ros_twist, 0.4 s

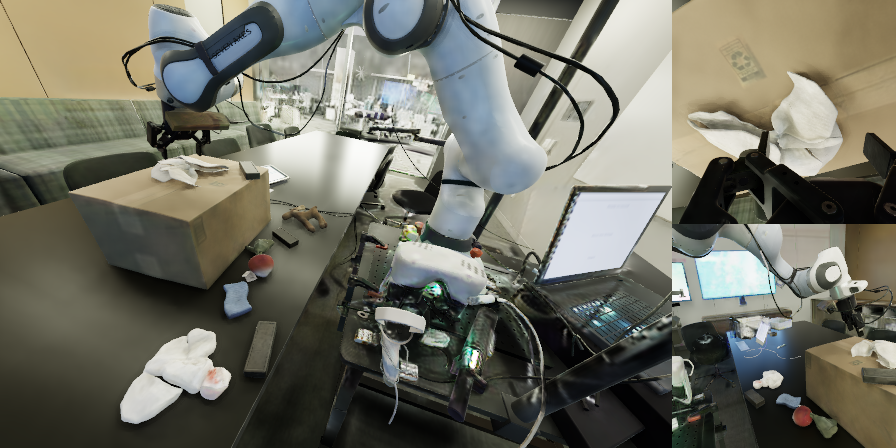R 798 69 359, 34 -12 -93, 35 94 0, 87. Camera 193 565 595, 17 -83 -53, -95 -29 15

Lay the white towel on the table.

twist: {linear: {x: 0.026, y: -0.004, z: -0.062}, angular: {x: 0.00, y: -0.01, z: 0.02}}
gripper: {position: 0.088}
